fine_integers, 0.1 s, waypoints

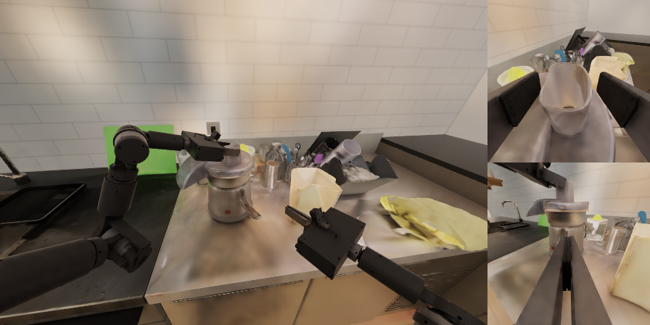R 496 -54 200, 64 76 -9, 77 -64 0, 0. L 654 164 309, 67 -66 -33, -70 -72 0, 65. Base. Head 11 28. Camera 141 15 544, 86 17 -48, 20 -98 1
49646,-5408,19984,-17886,-8375,-16355,0,65365,16380,30909,20950,-8538,14806,6471,0,0,0,2004,4974

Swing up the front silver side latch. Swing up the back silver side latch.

49613,-5375,19982,-17872,-8347,-16332,0,64996,16901,32290,20948,-8424,14888,6391,-2,0,1,1999,4971
